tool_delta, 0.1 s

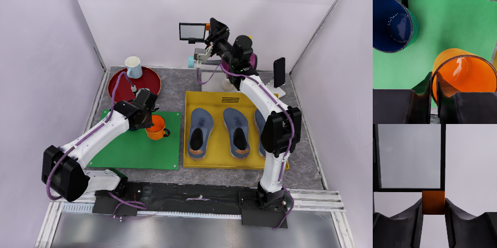R 102 474 718, -65 -19 73, -1 -96 -27, 30. L -167 757 439, -7 84 54, 100 3 9, 6. Camera 903, 1 86 50, 100 -2 0

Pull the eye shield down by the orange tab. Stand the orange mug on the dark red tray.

R510492490500502499489 L555506507496502497494
